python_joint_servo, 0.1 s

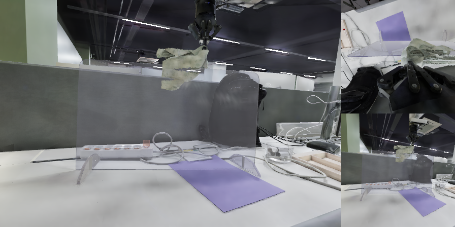R joints -3 11 -3 -85 1 95 10, 613 -63 479, -3 -1 -100, 29 96 -2, 1. Camera 40 309 282, 91 -39 -10, -39 -92 5
arm.servo_j([-0.054, 0.196, -0.057, -1.480, 0.013, 1.661, 0.168])
arm.gripper.move(0.001)

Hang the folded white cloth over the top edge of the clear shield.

arm.servo_j([-0.058, 0.159, -0.055, -1.601, 0.025, 1.766, 0.135])
arm.gripper.move(0.000)
